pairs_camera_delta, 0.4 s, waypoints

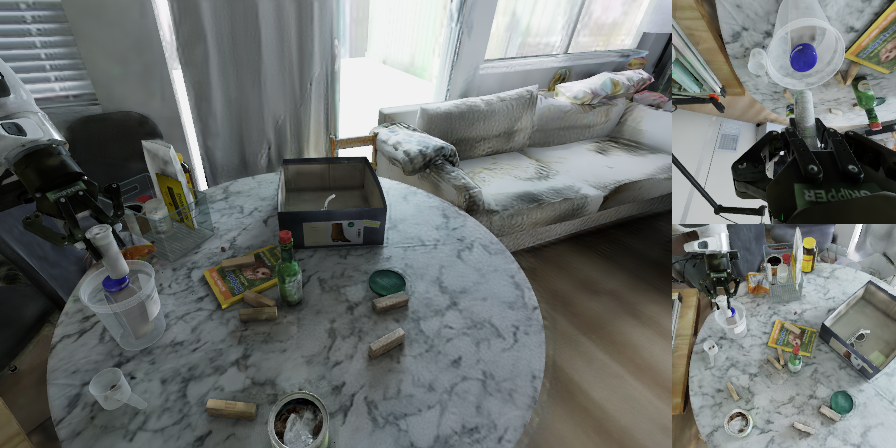R -357 38 539, 55 83 10, 58 -47 67, 28. Camera 570, 1 -82 -58

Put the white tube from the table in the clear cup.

position x=-3 y=+20 z=+9 rotation rx=+0.2 ry=-0.2 rz=-0.1 grip=-28
